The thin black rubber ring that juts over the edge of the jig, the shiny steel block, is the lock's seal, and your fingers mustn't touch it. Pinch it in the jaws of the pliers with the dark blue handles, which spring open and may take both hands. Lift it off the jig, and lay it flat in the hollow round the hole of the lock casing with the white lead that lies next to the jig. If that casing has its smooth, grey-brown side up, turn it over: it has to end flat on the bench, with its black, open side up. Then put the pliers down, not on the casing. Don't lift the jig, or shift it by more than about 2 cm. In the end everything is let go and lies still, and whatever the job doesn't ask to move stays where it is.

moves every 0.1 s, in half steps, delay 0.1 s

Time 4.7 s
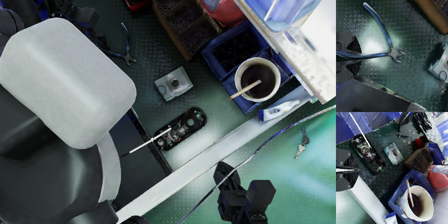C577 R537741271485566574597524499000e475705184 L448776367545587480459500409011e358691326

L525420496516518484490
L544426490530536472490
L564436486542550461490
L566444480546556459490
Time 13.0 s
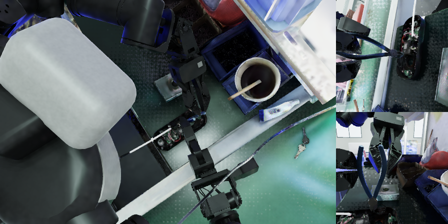C577 R511745302467530590514595473000e490705184 L526745305529566431582520554011e427697369

R503508495 L503504490
L499500494
L499500494
L497500493
L497500493
L499498494
L499498494
L499498494
L499498494
L499498494
L499498494
L499498494
L498498496
R498502499 L498500496
R498510499 L498506496
R498516499 L498514496
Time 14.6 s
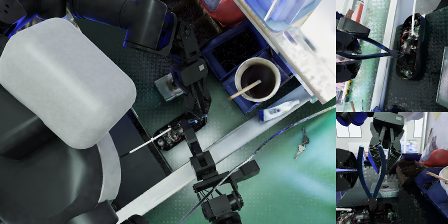C577 R512746301467530590514595473000e490705184 L526746304529566431582520553011e428698369

R497522500 L497518498
R499522502 L498518499
R500520500 L500518500
R500520500 L500518497
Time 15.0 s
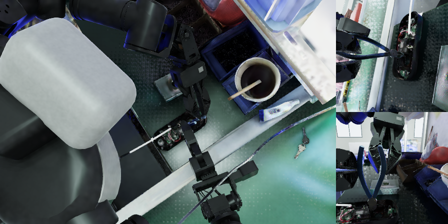C577 R511750301467530589514595473000e490705185 L526750304528566431582520553011e428698368

R500514500 L501510498
R499506502 L500504500
hold
hold
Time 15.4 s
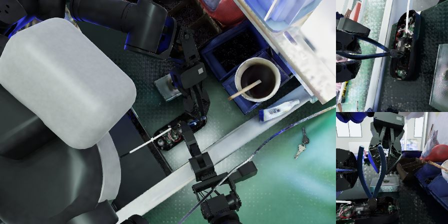C577 R511751301467531589514595473000e490705185 L526752304529566431582520553011e428698368

R500504503 L500500500
R499506504 L499502502
R493506500502500497500
R486508495503502495500
R481508492502502494500
R478508489502502494500
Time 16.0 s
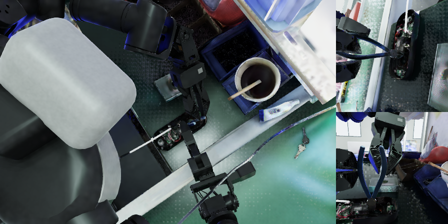C577 R511752301470530591518595475000e488705184 L525752304528566431582521553011e427698368

R477508491503500495500
R475510490503500495500
R480496493 L503490502
R482484497 L505480503e505488513
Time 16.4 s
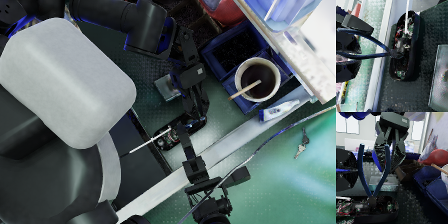C577 R509753300473529592522595476000e485704181 L525751303528566430582521552011e428698368

R488466499 L505466506e507484517
R487456498 L504458508
R487470498 L504472508
R488490499 L504490508
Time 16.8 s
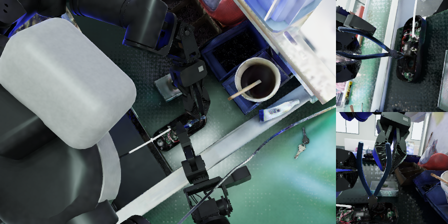C577 R509746300473529592522595477000e484703180 L525744303528565430583521552011e429696370

R487500498 L504502508
R487500498 L504502508
R487500498 L504502508
R487500498 L504502508
R490500497 L504502508
R491500499 L503502507
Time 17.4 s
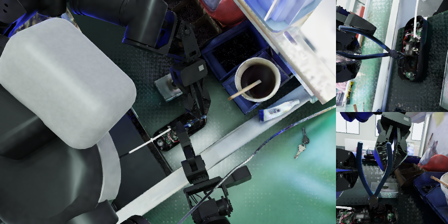C577 R508747300472529592521595477000e484703180 L525744303528565430583521552011e429696370

R494500498 L501502506
R496498499 L502502504
hold
hold
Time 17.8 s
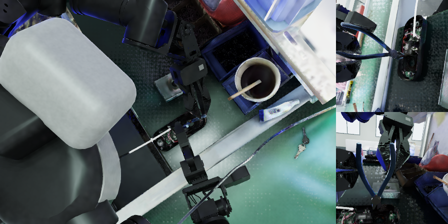C577 R507746300472529591521595477000e483703180 L525744303528566430582521553011e429696370

hold
hold
R483500486
R465498473
R465496460497500500514 L491488513
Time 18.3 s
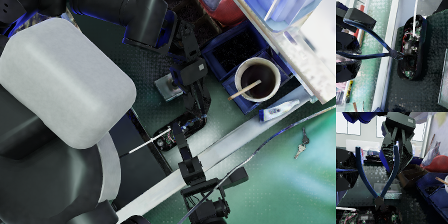C577 R504746297471529591521595477000e481701177 L525744304528566430582521553011e428695371

R471492455499500502509 L483474527
R495488459500500500521 L463480555518506506490
R513490465498500499516 L448494576536512511490
R528484468498502499529 L441508590556518515490
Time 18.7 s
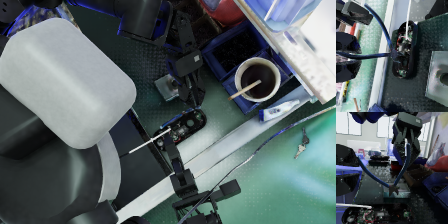C577 R502744289471529591521595477019e478696171 L519742314523575438583518552011e429689376

R529484466500502500522 L433520597568522519490
R530484468500500500533 L429522597569526520490
R530486468498500499524 L428526598569524520490e569388534
R533486467498500499534 L425528602571524521490e580386518
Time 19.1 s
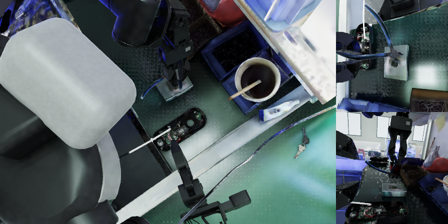C577 R507740283471529591521595477054e481693168 L505747334504598479589506545011e439672383

R532484466500500500524 L428524608573526522490
R530486468500502500530e509490491 L430524605573526522490
R528488471500502500520e505490493 L425526602571524524490
R519494484500502500513 L445542584559518517490e632416415
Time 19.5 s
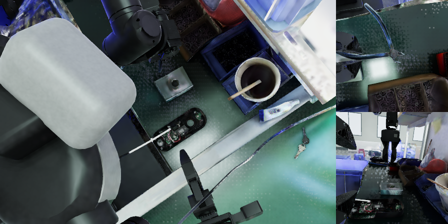C577 R513736277471528591521595477088e483690166 L491753353490596524595502532011e456655380

R509500494498500499505 L457556582555514512490e620462404
L465586566542510510490e595508411
L482608543528506505490e564544423
L491586520512502504490
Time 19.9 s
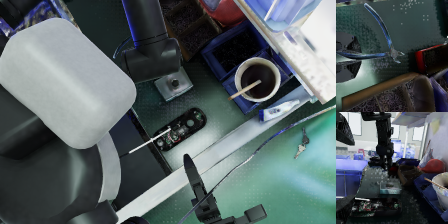C577 R513736276471529591521595476093e484689165 L487768363488587547597499526011e471652369

L489560505
L495540504
L494532501
L497518500e508502489
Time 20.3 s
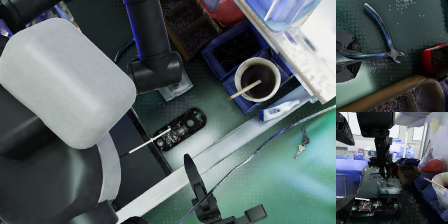C577 R514736276471529591521595476093e484689165 L486777363488587548597500526011e474658364

L496506499e507494493
hold
hold
hold
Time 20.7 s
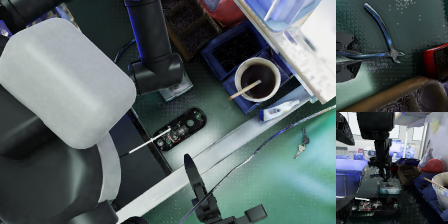C577 R514736276471529591521595476093e484689165 L486778363487587548597500526011e475659363

L499500502500500500526
L500500500500500500526
L500500500500500500522
L498500499499500502509
hold
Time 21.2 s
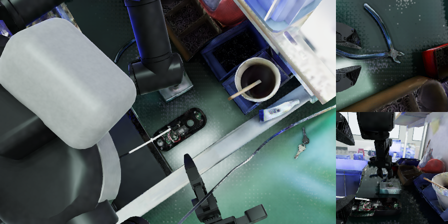C577 R514736276471529591521595476093e484689165 L485778363487587548597501526035e475658363

hold
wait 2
L500480500
L500458500
L503436502501500498514
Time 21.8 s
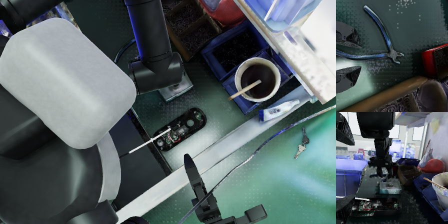C577 R514736276471529591521595476093e484689165 L485775363486587548597501525036e475655363

L504428501501500498514
L503428500498500499528e505428503
L503428500498500499522e507418497
L507434507503500500527
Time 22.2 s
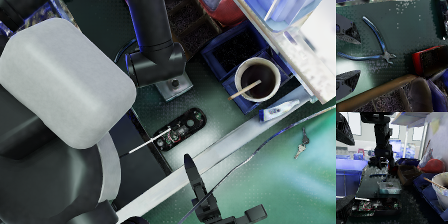C577 R514736276471529591521595476093e484689165 L485760363487587548597501526062e475644365

L505444503501500498518
L502468501500500500511
L502488501500500500505e502480494
Le505490493
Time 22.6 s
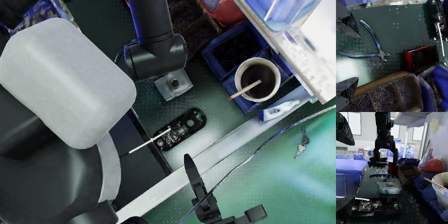C577 R514736276471529591521595476093e484689165 L486753363487587548597500525080e475637365

hold
hold
hold
hold
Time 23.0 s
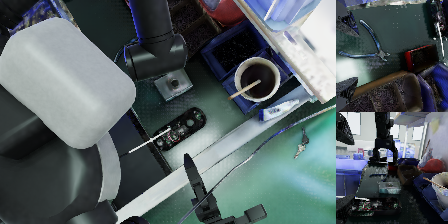C577 R514736276471529591521595476093e484689165 L486753363487587548597500525080e475636365

hold
hold
hold
hold
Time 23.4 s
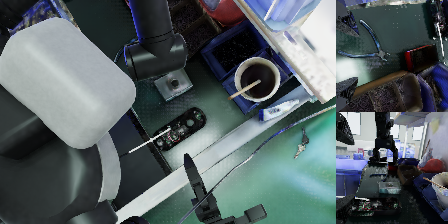C577 R514736276471529591521595476093e484689165 L486753363487587548597500525080e475636365

hold
hold
hold
hold
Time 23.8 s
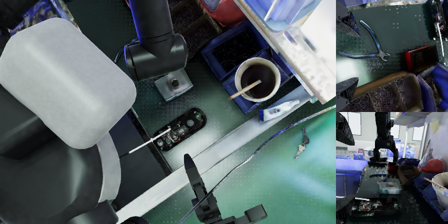C577 R514736276471529591521595476093e484689165 L486753363487587548597500525080e475636365

hold
hold
hold
hold
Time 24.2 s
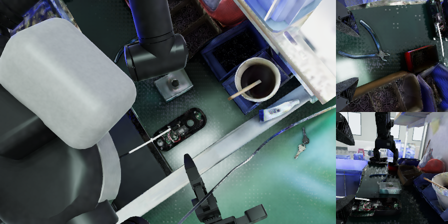C577 R514736276471529591521595476093e484689165 L486753363487587548597500525080e475636365

done
